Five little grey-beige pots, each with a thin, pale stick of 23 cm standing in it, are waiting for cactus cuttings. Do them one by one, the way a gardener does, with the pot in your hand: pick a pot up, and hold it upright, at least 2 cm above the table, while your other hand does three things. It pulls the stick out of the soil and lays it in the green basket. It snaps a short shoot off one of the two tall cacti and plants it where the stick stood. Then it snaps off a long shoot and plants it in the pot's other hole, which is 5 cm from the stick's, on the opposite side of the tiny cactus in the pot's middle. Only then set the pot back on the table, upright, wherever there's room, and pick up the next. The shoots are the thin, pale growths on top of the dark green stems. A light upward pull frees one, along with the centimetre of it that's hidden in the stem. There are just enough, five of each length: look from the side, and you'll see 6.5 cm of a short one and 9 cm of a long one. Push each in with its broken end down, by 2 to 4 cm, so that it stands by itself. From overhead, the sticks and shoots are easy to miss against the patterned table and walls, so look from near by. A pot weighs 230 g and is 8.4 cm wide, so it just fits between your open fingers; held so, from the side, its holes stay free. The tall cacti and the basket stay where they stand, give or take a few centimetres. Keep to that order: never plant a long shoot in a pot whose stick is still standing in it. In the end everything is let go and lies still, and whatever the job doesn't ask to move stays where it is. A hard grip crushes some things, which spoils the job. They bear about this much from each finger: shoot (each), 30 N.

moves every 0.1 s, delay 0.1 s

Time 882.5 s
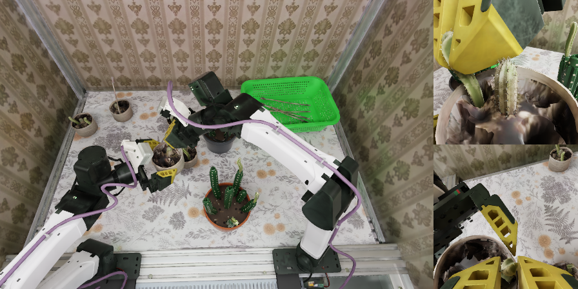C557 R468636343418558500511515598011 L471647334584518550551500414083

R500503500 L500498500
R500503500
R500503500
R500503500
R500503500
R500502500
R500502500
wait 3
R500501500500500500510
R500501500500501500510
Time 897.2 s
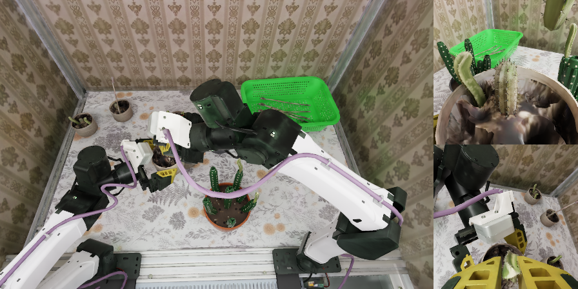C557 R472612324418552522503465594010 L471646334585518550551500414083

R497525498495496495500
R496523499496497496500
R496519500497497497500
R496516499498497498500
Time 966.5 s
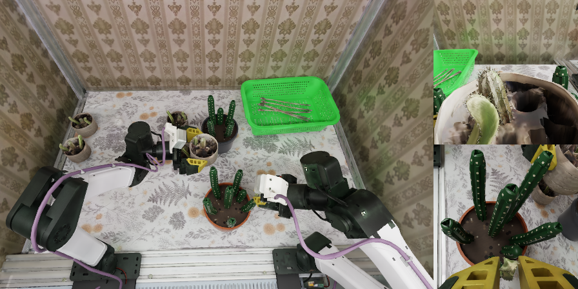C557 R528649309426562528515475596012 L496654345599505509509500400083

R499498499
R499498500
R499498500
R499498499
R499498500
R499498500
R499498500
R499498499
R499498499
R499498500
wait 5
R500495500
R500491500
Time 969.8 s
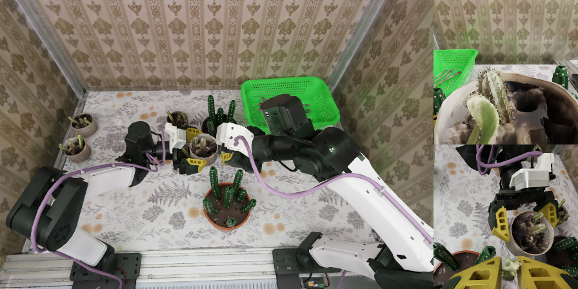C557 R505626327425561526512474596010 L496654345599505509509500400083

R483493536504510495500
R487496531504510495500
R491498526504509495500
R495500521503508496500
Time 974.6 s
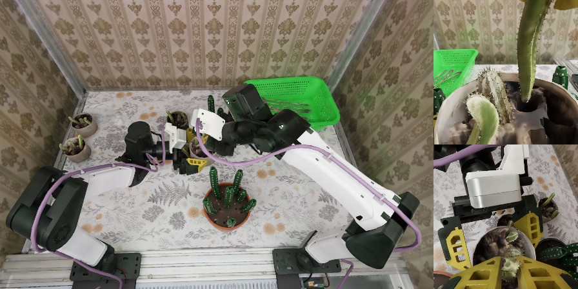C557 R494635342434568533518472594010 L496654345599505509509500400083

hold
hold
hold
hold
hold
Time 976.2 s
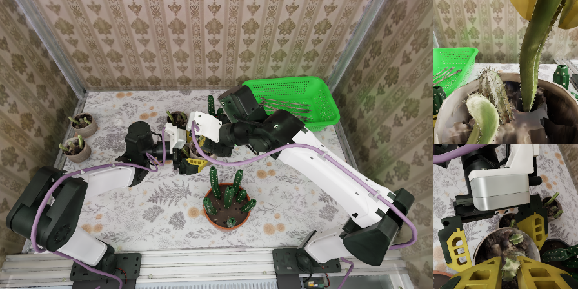C557 R492637342435569532517472595010 L496655346599506510510499400083

R499520500495500497500 L500498499
R501513498496500498500
R501510498497500499500
R501509498497500499500
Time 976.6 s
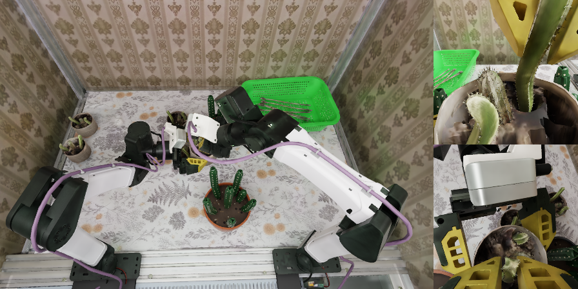C557 R492640343437572530516474595010 L496654346599505510510501401083

R501510498497500499500
R501508498
R500505498 L500502499
L500502499
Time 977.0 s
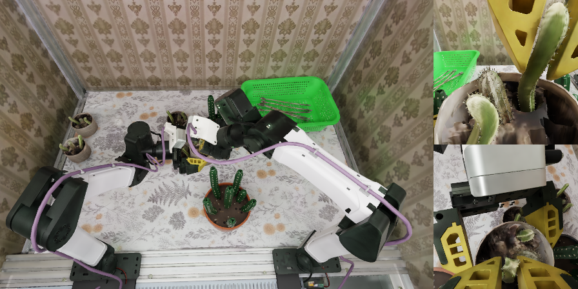C557 R492643343439573529515475596010 L496654346599505510510501401083

L500502499
L500502499
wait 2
R500499499499500501511
R500499499499500501511
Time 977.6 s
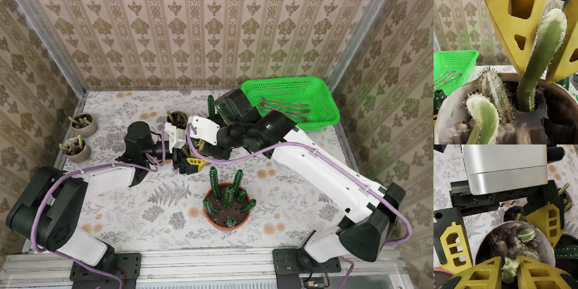C557 R492643342439574529515476596011 L496654346599504510510501400083

R500499500500500500507
hold
R501499501
R501499501
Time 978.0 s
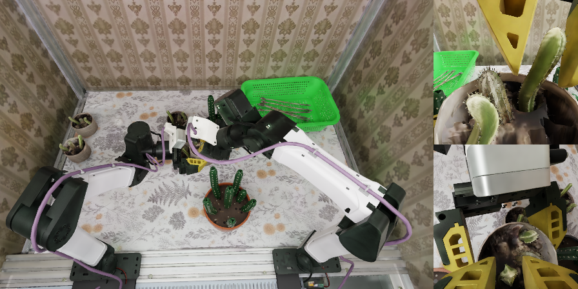C557 R492643342438573528515477596020 L496654346599504509509501400083

R506487499
R512476496
R517462493
R519451491
R517457491503500503517
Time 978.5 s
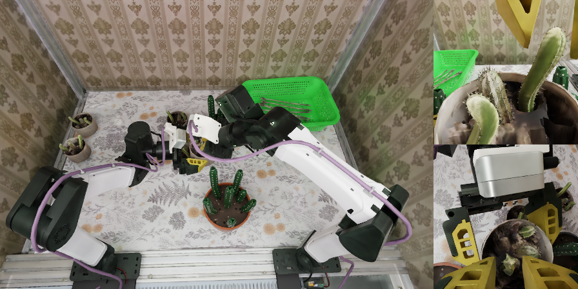C557 R494638341439574527515477596020 L496654346599505509509500400083

R513468489503500504517
R507482489503500505525 L491500513500494500490
R502485492505501507517 L482501526500487500490
R499488494505501507509 L480501530500485500490
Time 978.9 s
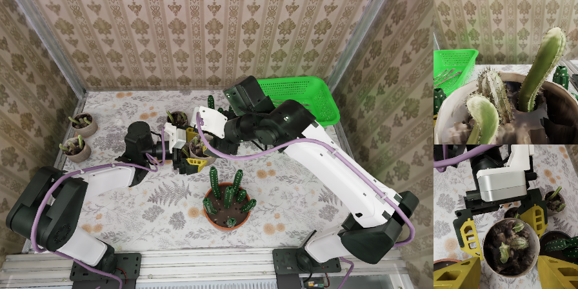C557 R496632339437573529517477596048 L495654346599505510510500401083

R494490498506501509517 L476501537500481500490
R490489500507501510517 L475501540500479500490
R490488500508501510509 L476501537500481500490
R492482501508501509500 L475501540500479499490
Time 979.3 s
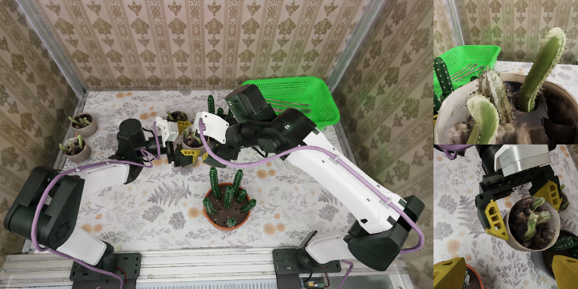C557 R496635338436571529519478596068 L488655355596506526526501403083

R494479503508501508500 L474501542500478499490
R496479503507501507500 L476500539500480499490
R498481501507501506500 L474500543501480499490
R499482501506500505500 L473500547502479499490
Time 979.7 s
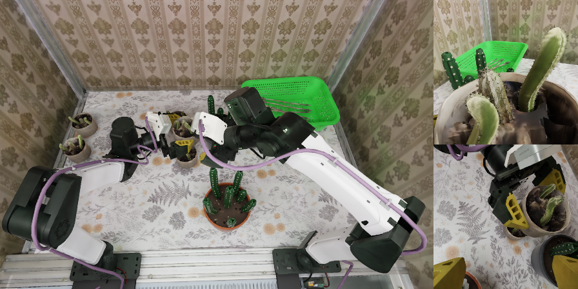C557 R495635338434569530520477595069 L481655363591506540541500409083

R499483500506500504500 L476500545502480499490
R499485501505500504500 L474499547503480498490
R499489501504500503500 L473497548503480498490
R500494502 L474495545504481498490
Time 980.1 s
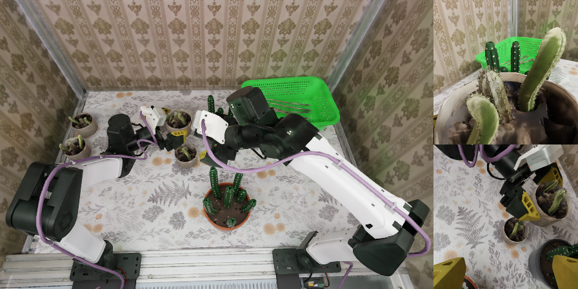C557 R494631338431565532521475595069 L473657374582509556557498418083

R500498502 L473494546505481498490
L472494547505482498490
L475495544505484498490
L472496545506485498490
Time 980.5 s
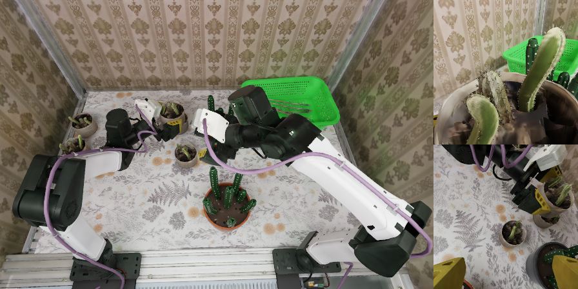C557 R494630338430563533521474594069 L467658384574509567567498426083

L471497545506485498490
L473496542506487498490
L471496542506488498490
L470495543507489499490
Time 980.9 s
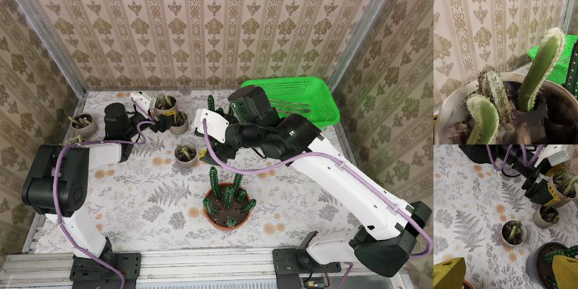C557 R494630338430563533521474594069 L460661395565510575576498435083

L473495539507490499490
L472500539506490499490
L472505540505491499490
L475505537505492499490
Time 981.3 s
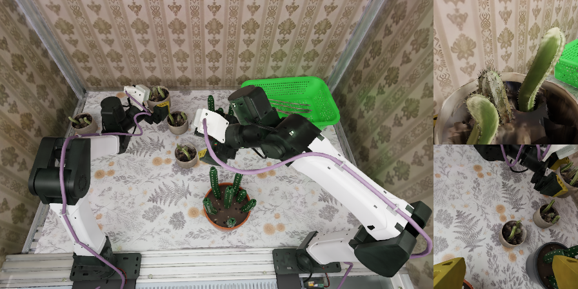C557 R494630338430563533521474594069 L452662405559509580581499441083

L476511537505493499490
L478516536505493499490
L482516534505494499490
L484521533506494499490
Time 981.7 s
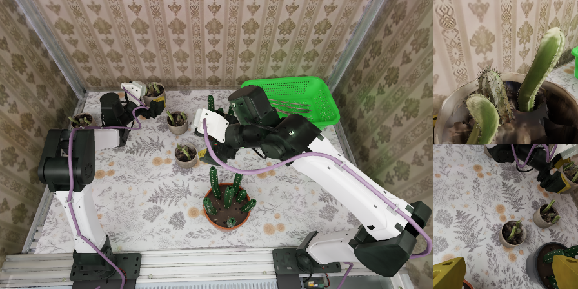C557 R494630338430563533521474594069 L445668416555510583584498445083

L486522532507495499490
L487517530508495499490
L489521528507495499490
L489522528507495499490
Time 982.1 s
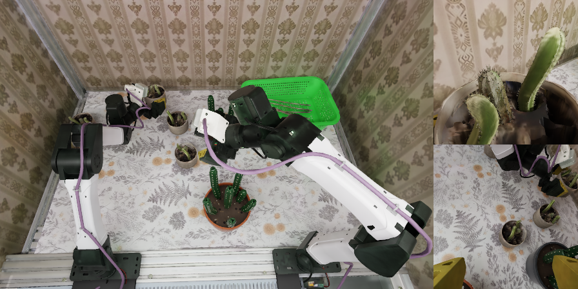C557 R494630338430563533521474594069 L443678423553511584585498447083

L490519527508496499490
L490522526508496499490
L490522523507496499490
L490519522507495499490
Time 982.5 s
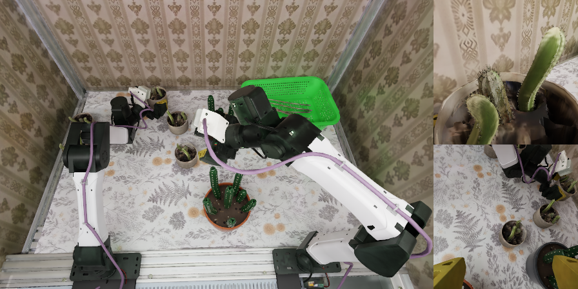C557 R494630338430563533521474594069 L442688430553510584585498447083

L491513517507495499490
L491510513507496499490
L491507511508496499490
L492507510508496499490
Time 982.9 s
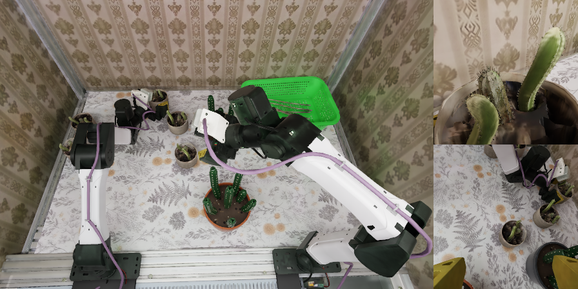C557 R494630338430563533521474594069 L442694433552511585585498448083

L491507508507496499490
L492507507507496499490
L492506506507496499490
L492505506507496499490
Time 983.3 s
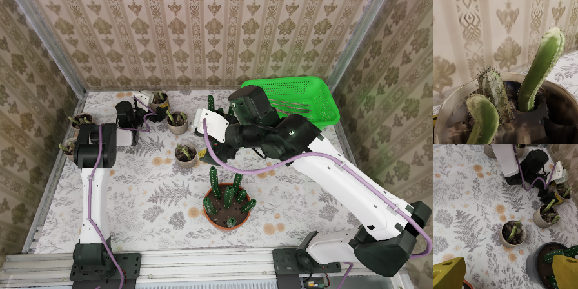C557 R494630338430563533521474594069 L442698434552510585585498448083

L492505506507497499490
L492504506506497499490
L492504505506497499490
L492504504505496499490
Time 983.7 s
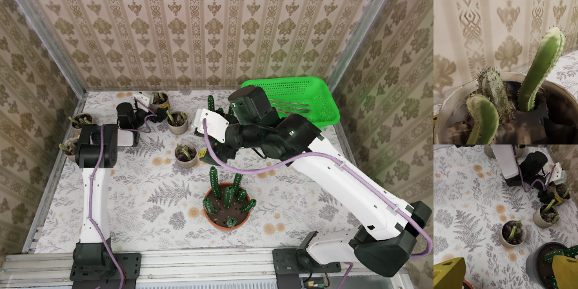C557 R494630338430563533521474594069 L442699434552509585585499448083

L491504504505496499490
L492504504505496499490
L492504504505497499490
L492504504505497499490
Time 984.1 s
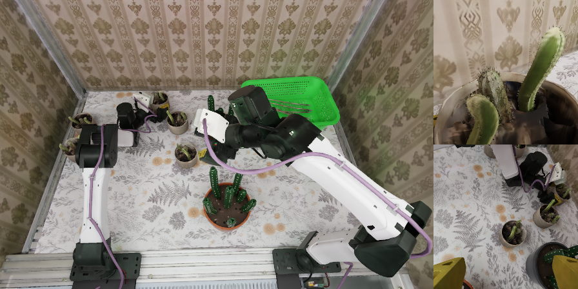C557 R494630338430563533521474594069 L442699435552508585585500448083

L492503503503497499490
L493503502502497499490
L494503502
L495502502
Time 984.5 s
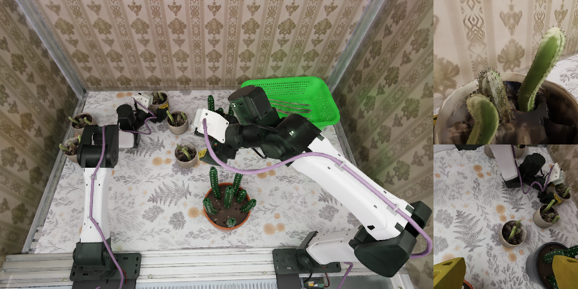C557 R494630338430563533521474594069 L441699435551504586586501449083

L497502501
L498503501
L499503500
L501503499
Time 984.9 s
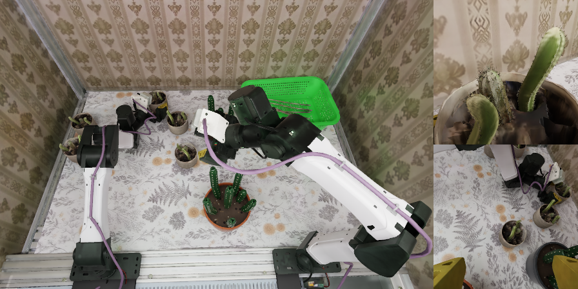C557 R494630338430563533521474594069 L440699436549503587587501451083

L501503499
L501503499
L501503499
L501503499
L501502499
L501502499
L501502499
L501502499
L501502499499500501514
L501502499499500501511
L501502499499500501508
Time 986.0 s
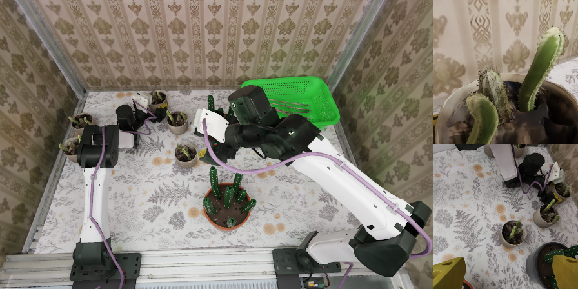C557 R494630338430563533521474594069 L439699436549503587587501451088

L501502499
L501502499
L501502499
L495503489496499500500
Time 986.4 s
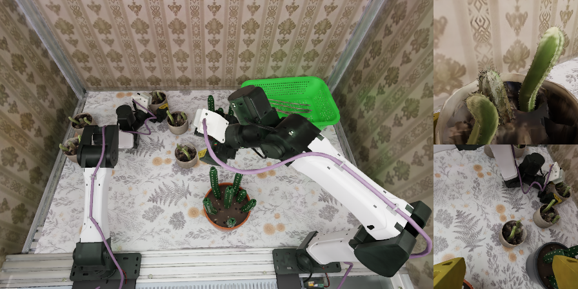C557 R494630338430563533521474594069 L439699436549503587587502451092

L489503480493498500500
L484498472492497499500
L481490470494497500500
L483484474497498500500
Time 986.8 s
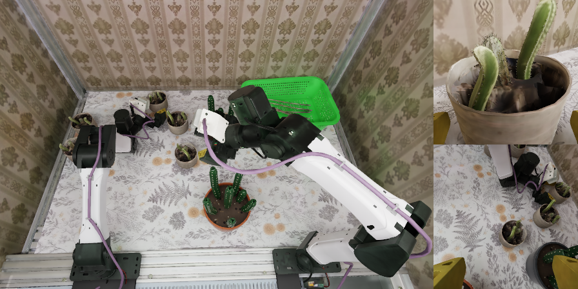C557 R494630338430563533521474594069 L436702429546510588589497454092

L486478479500498500500
L490474483
L495473489503500500500
L497471492505500500500
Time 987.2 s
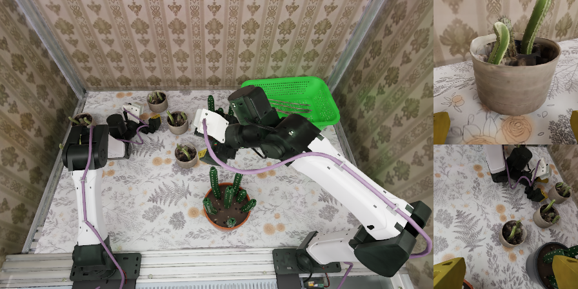C557 R494630338430563533521474594069 L431703422543515589590495457092

L498469493506500500500
L497470492506500500500
L496468494506500500500
L496467495507500500500
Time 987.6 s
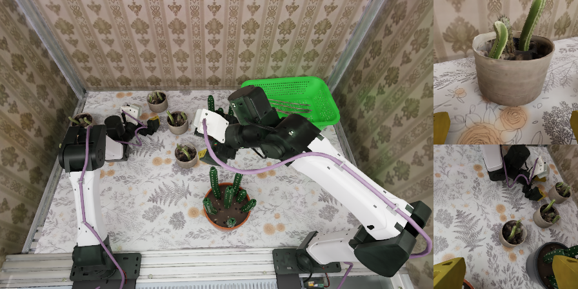C557 R494630338430563533521474594069 L431702419543517589590494458092

L496467494507500500500
L497468494507500500500
L498471496506500500500
L499472498506501500500
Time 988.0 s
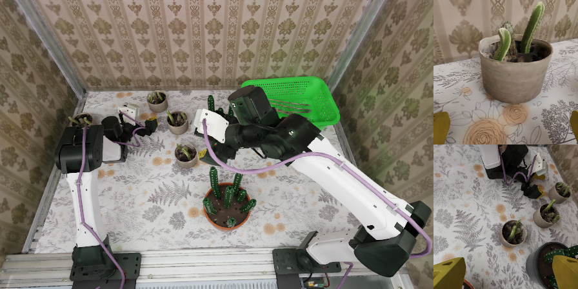C557 R494630338430563533521474594069 L429700417542516589591494459092

L501473499506501500500
L501474499506501500500
L501475499506501500500
L501475500506501500500
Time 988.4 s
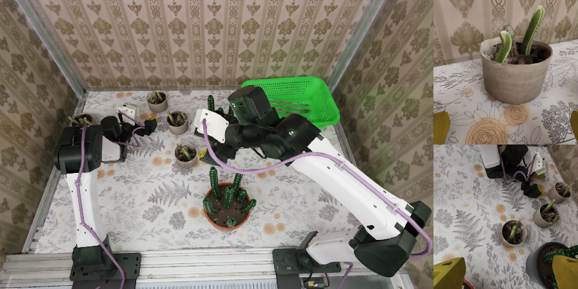C557 R494630338430563533521474594069 L429699417541516590591494459092

L501477500506501500500
L501484500504501500500
L501494499
L501502499
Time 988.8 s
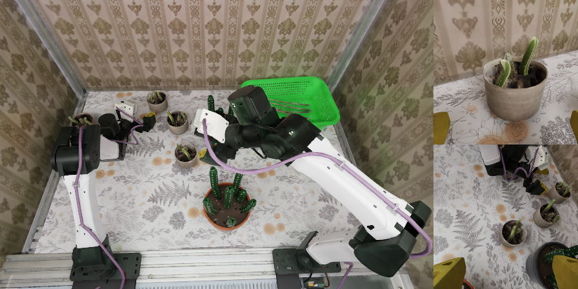C557 R494630338430563533521474594069 L428692417541511590591497459092

L502504498
L502504499
L501504499
L501503500
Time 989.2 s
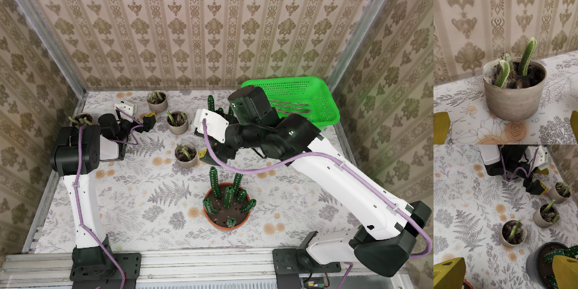C557 R494630338430563533521474594069 L429692417542511590591497458092

L501503500
L500503500
L500503500
L500503500
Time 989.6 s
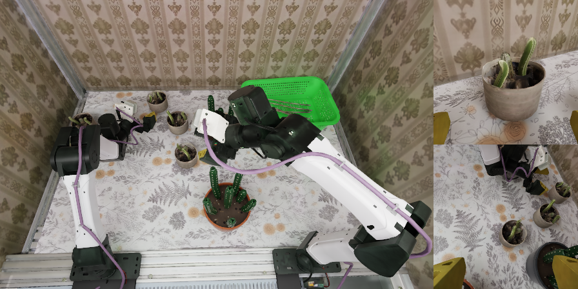C557 R494630338430563533521474594069 L429692417542511590591497458092

L500503500
L500503500
L500502500
L500503500
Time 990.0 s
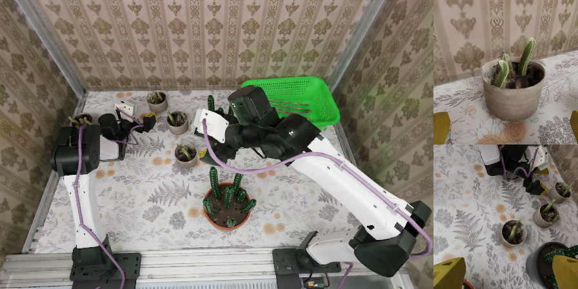C557 R494630338430563533521474594069 L429692417542511590591497458092

L500502500
L500502500
L500502500
L500502500
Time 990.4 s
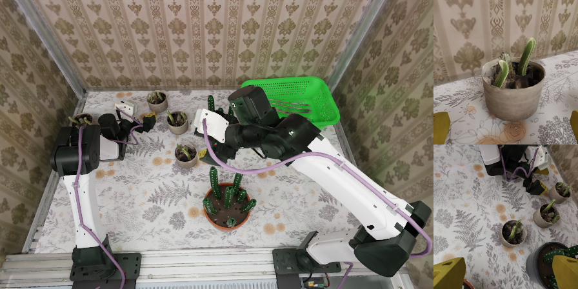C557 R494630338430563533521474594069 L429692417542511590591497458092

L500502500
L500502500
L500502500
done
